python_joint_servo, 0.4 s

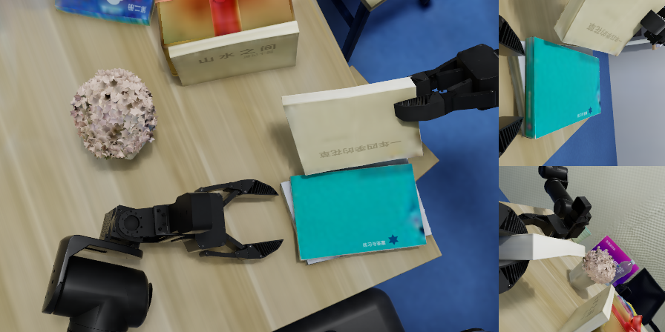R joints 6 -59 2 -100 -60 30 72, 360 -232 140, 10 99 -14, 78 -16 -60, 22. L joints -9 32 -32 -106 5 9 -74, 285 -14 38, -26 -87 -42, -96 29 0, 67. Camera 216 58 901, 18 -7 -98, -38 -93 0
right.servo_j([0.108, -1.023, 0.043, -1.747, -1.052, 0.521, 1.262])
right.gripper.move(0.022)
left.servo_j([-0.149, 0.566, -0.552, -1.858, 0.080, 0.152, -1.283])
left.gripper.move(0.067)

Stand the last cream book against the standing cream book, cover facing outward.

right.servo_j([-0.095, -0.833, 0.170, -1.652, -0.759, 0.211, 1.251])
right.gripper.move(0.000)
left.gripper.move(0.066)
